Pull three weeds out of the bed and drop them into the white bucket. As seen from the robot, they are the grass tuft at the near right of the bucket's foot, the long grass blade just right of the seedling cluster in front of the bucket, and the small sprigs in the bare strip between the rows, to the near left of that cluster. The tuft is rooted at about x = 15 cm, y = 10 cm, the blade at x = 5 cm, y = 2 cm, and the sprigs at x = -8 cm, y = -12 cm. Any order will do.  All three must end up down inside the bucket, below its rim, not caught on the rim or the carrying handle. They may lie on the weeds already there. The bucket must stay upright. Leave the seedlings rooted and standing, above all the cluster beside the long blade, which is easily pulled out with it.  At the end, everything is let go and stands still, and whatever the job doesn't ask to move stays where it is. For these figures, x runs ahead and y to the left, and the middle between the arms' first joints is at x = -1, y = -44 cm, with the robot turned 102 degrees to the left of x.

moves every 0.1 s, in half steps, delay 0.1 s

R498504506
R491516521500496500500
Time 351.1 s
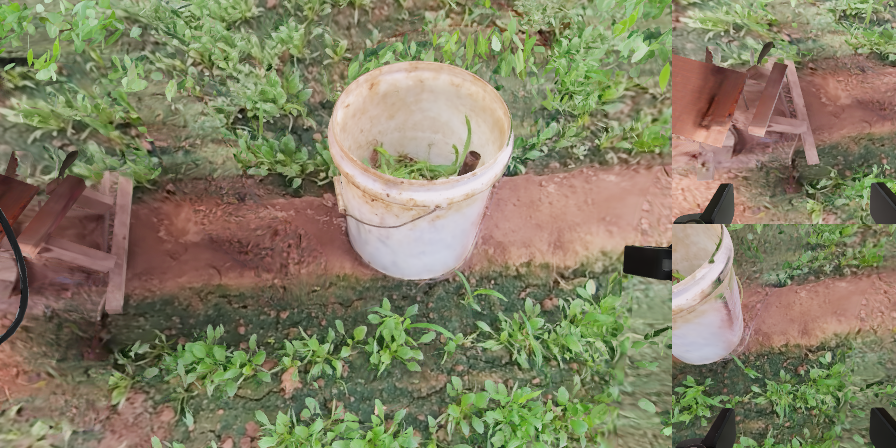C561 R589644322502586551600501495087 L397651331505588547600498493088

R481532541500492500500
R470552562498488500500
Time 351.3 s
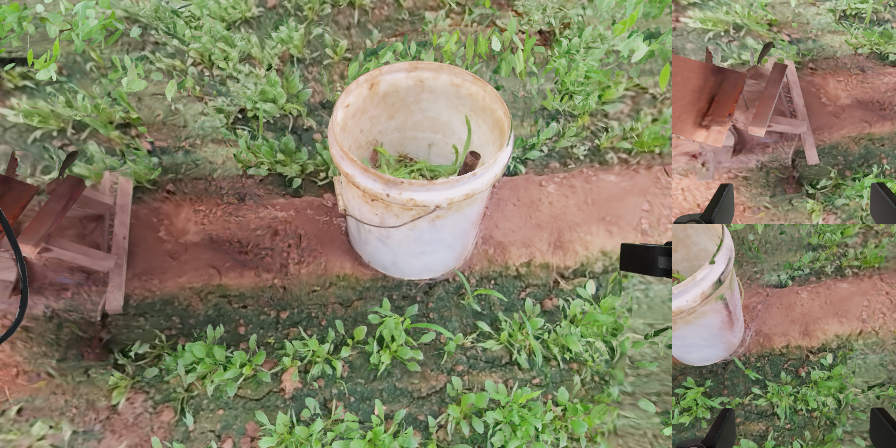C561 R587648326500586551600501498087 L397651331505588547600498493088

R461572579498484500500
R456592591498480500500
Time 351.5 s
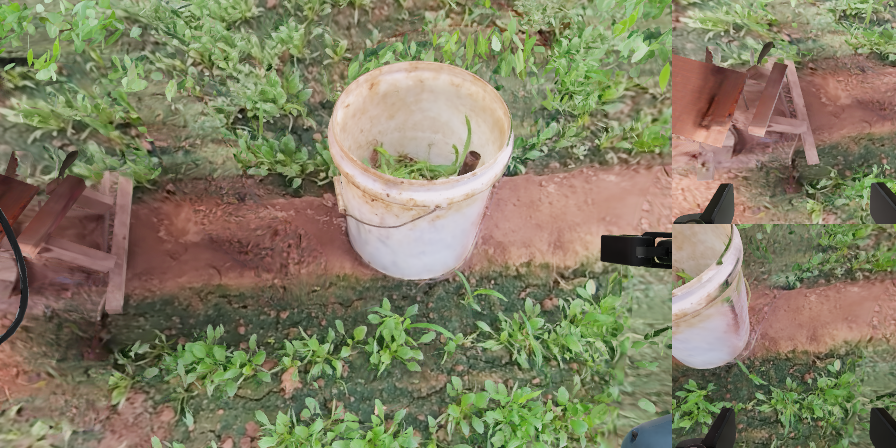C561 R585652332498586550600501501087 L397651331505588547600498493088

R452610594500478500500
R450626594500476500500
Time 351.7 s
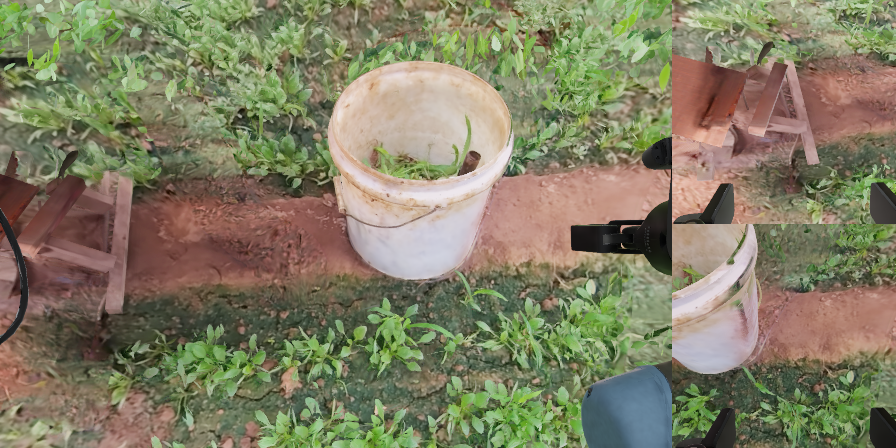C561 R580662341495586550600501508087 L397651331505588547600498493088

R450640588500474500500
R451650578500472500500
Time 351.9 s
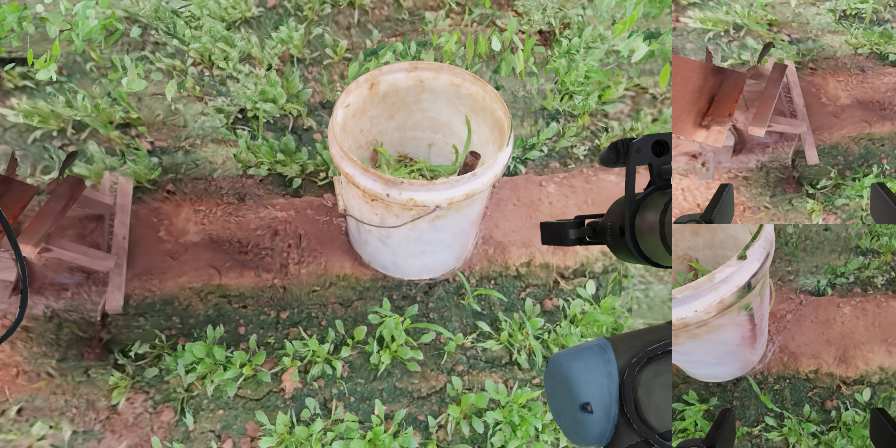C561 R574678351489586549598501519087 L397651331505588547600498493088

R456656563502470500500
R459660547502470500500
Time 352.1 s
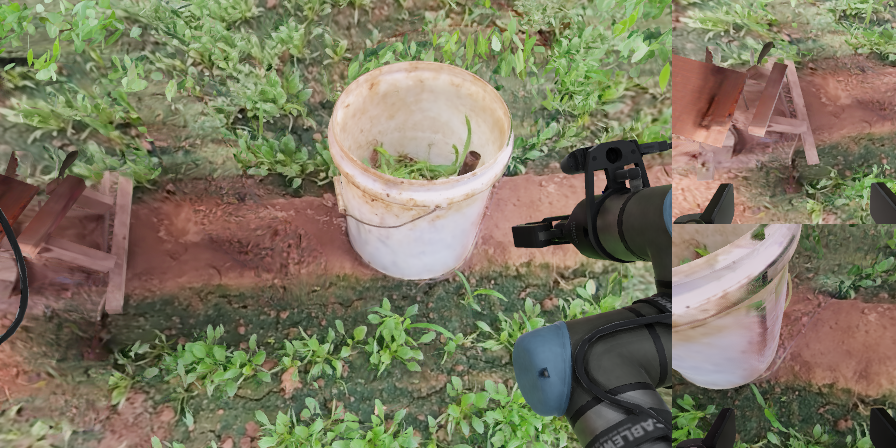C561 R571688355486586549597501525087 L397651331505588547600498493088

R462658533502470502500
R467652516502472502500
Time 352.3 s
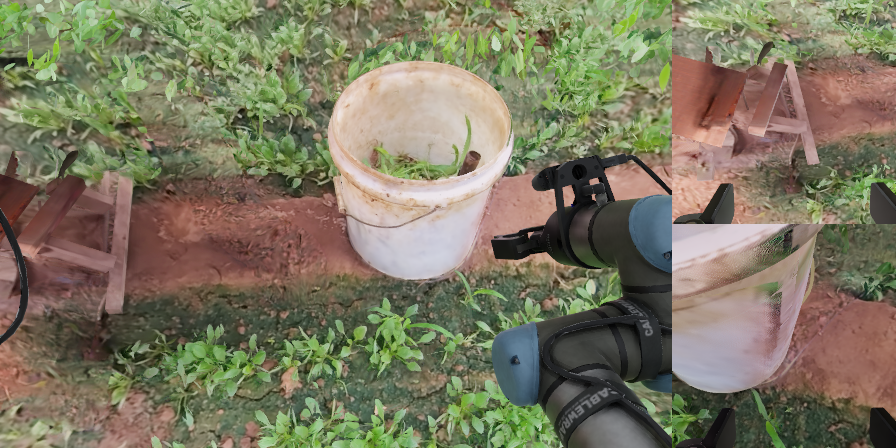C561 R567706359480586548593502537087 L397651331505588547600498493088

R472644502504474502500
R477632488504474500500
